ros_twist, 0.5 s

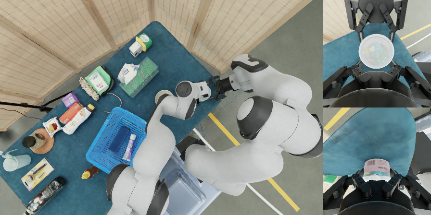R 267 -549 43, 29 68 -67, -92 38 -1, 85. L 296 -481 49, -14 -35 -93, -92 39 -1, 85. Camera 288 -201 1016, 8 -6 -99, -62 -79 0

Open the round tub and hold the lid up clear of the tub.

right_twist: {linear: {x: -0.024, y: -0.050, z: 0.000}, angular: {x: 0.01, y: 0.00, z: -0.07}}
right_gripper: {position: 0.085}
left_twist: {linear: {x: 0.022, y: 0.047, z: 0.015}, angular: {x: 0.08, y: -0.05, z: -0.01}}
left_gripper: {position: 0.085}
